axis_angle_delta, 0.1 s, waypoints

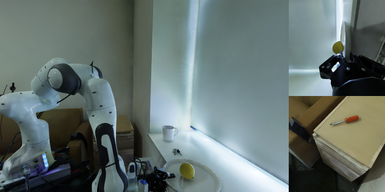R 342 -584 94, 79 -61 -4, -2 4 -100, 29. Camera -214 -848 562, 79 60 -13, 61 -79 0

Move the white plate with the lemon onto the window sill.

position: 0.5 -0.2 -0.9; rotation: -0.50 0.82 0.29 1.4; gripper: 4.2
